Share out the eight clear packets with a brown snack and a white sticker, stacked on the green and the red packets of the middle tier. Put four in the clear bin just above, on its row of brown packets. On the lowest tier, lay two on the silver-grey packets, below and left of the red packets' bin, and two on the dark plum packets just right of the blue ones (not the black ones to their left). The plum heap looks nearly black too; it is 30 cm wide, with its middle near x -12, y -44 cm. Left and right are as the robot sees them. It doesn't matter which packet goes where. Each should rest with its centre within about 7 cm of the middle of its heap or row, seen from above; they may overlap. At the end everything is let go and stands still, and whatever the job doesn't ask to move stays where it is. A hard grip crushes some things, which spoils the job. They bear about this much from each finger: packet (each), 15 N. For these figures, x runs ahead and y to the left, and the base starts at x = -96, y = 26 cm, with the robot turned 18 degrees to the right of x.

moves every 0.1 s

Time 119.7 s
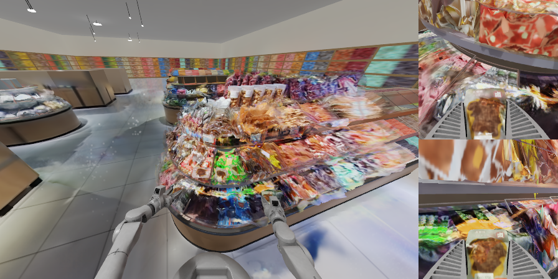C533 R605696368526547584596476483066e564609226 L442693378531553579595488471064e427607236 E500533

R500501514 L498505513
R499501516 L500504515
R498500517 L500503517
R497500517 L500503517
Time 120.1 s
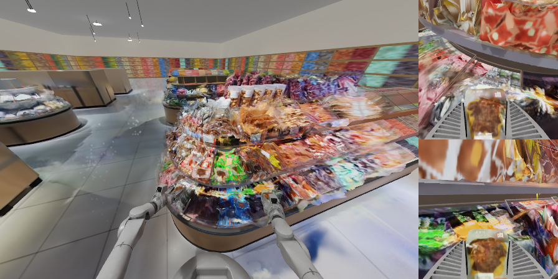C533 R606697372527547584596476483066e564610232 L443696383531553579595488471064e427607242 E500533

R497500517 L500504517
R497500517 L500504516
R498500517 L500503516
R497500515 L499502515
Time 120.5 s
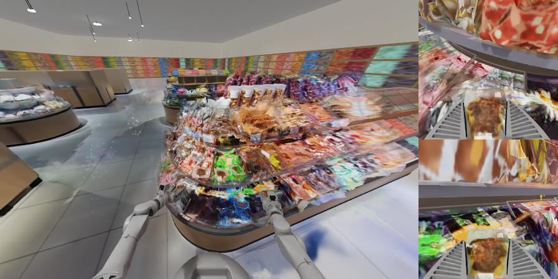C533 R607699377527547584596476483066e564610238 L444699388531553579595488471064e427606250 E500533

R497501514 L499502515
R497502515 L500503515
R498502516 L501504516
R498501516 L500503516
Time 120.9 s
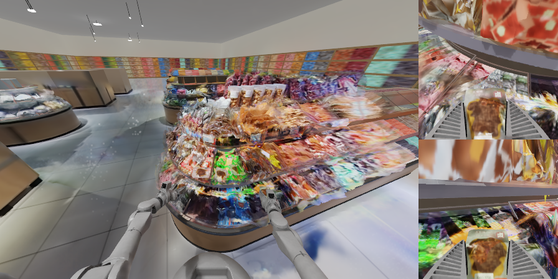C533 R607701382527547584596476483066e564610244 L446702392531553579595488471064e427605257 E500533

R497502513 L499504514
R497504511 L499505511
R497505510 L499506510
R497504510 L498505510
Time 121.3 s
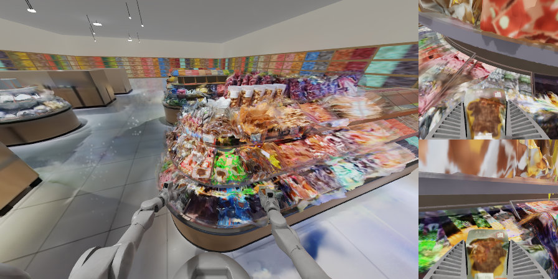C533 R608704384527547584596476483066e564609250 L447705395531553579595488471064e427602265 E500533

R497501508 L497502508
R496499506501499499514 L496498506501499500515
R495498503500499499514 L496497503501499500515
R496498502500499499508 L496498502500499500509
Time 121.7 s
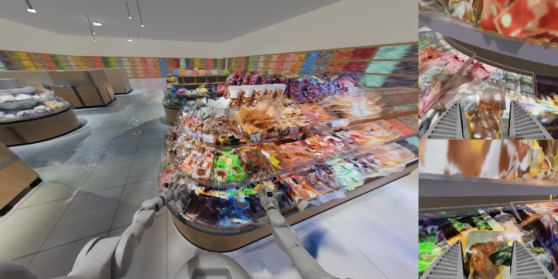C533 R608703386527546585596476483078e564609252 L447705396531553579595488471077e427601268 E500533

R496500501 L496498502
R495494497 L496492498
R496484496 L495485495
R497485491 L498484491
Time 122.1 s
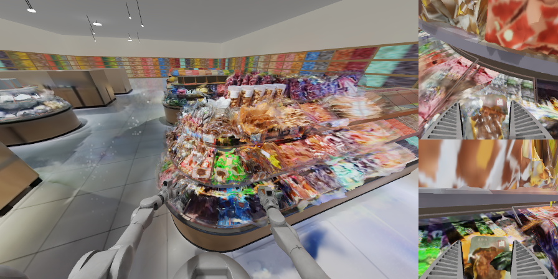C533 R606699386526546585596476484078e564610247 L445701396530553580595488472077e427603262 E500533

R500486489 L499485490
R502492492 L499491494
R503499495 L500498497
R503501498
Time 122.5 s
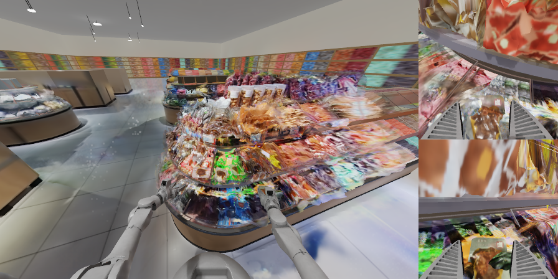C533 R605696384526546585596475484078e564610242 L445698394530553579595488472077e427605256 E500533

R503501499
R503501499
R503500499
hold
hold
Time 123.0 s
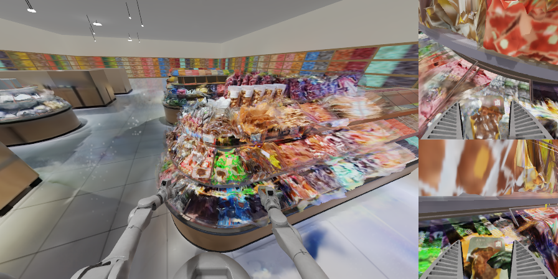C533 R606696383526546585596475484078e564610240 L445698394530553579595488472077e428605254 E500533

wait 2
R499493488 L499492488
R497486477 L497485477
R494480463 L499480463
R491475455499499501500 L502476454500501501500
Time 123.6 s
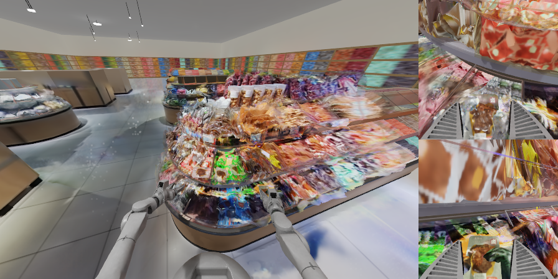C533 R605688374526545585596476484078e565609228 L444690385530552580595488472077e428607241 E500533

R484474460498496503500 L516474455500503503500
R478474469497494505500 L528474460500504504500
R475473479497493506500 L536474467500505505500
R473474485497493507500 L539475471500506506500
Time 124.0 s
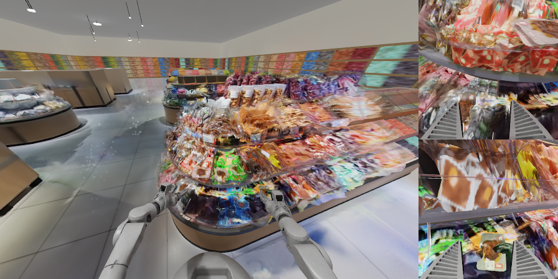C533 R596677364516550585598483492078e567605212 L457678371532553578594493466077e431606223 E500533

R473473488497493507500 L540474473501506507500
R473472488497492507500 L539473474501505506500
R473472489498492507500 L539473474501505506500
R472472490498492507500 L538473476501505506500
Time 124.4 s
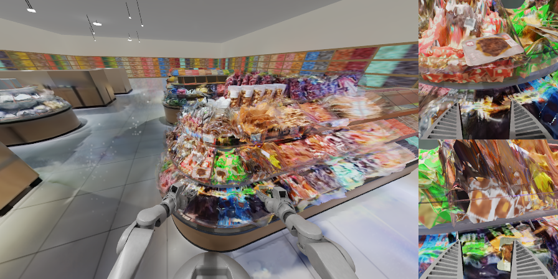C533 R585665359501554584600493503078e571602206 L474666361534555576591502458077e434604214 E500533

R469472494497492507500 L539473480501503506500
R468471499497492507500 L540472485502502507500
R465470508498492508500 L542471492502500507500
R463468515498492508500 L542470497502499507500
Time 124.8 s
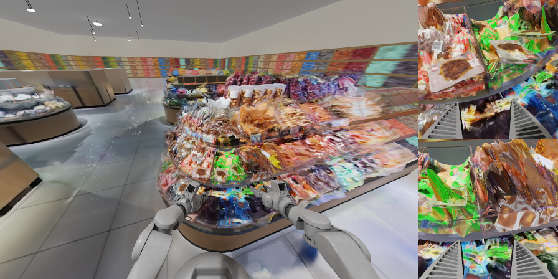C533 R571654359485557581599505514078e574603208 L493655355531557576589511455077e440605212 E500533

R462467520498491508500 L542469504502497506500
R461467524499491508500 L541468508503496506500
R467466528499494506500 L540467513503492505500
R472465530500495504500 L539468517502489504500
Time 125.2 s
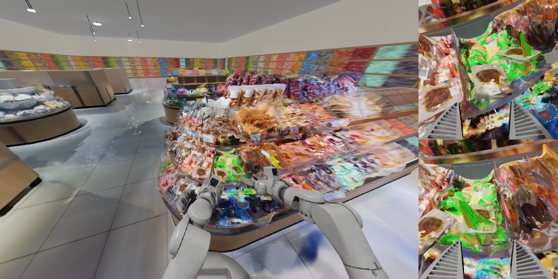C533 R557643368472558576596516524078e575607223 L511643357521557580591519463077e455607220 E500533

R479470527501497502500 L531475518501488502500
R488477522 L523479517501488500500
R493487513 L512488510500493500500e523496514
R495494506 L504495504e504500509
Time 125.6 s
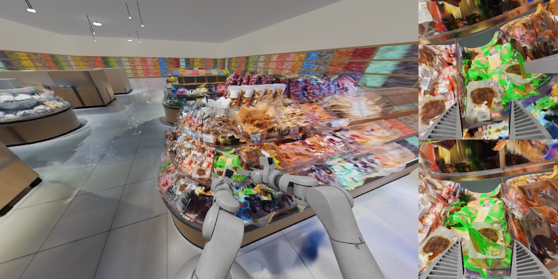C533 R554635375470557577595516525078e574609234 L519637362510557582595520474077e470606227 E500533

R496499501 L499498502
R496500500 L500498501
R496500500 L500498501
R497500500 L500498501
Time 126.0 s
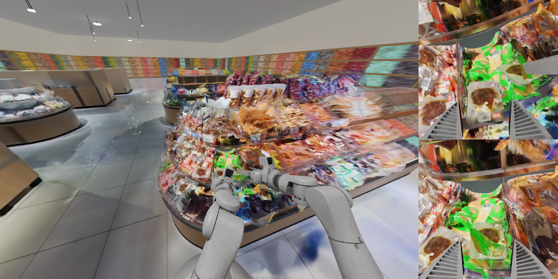C533 R553635375470557577595516525078e574609234 L519637362510557582595520474077e470606228 E500533

hold
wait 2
R497502505 L501502504
R496505510 L501504509500499500500
R498505514 L501503512501498500500
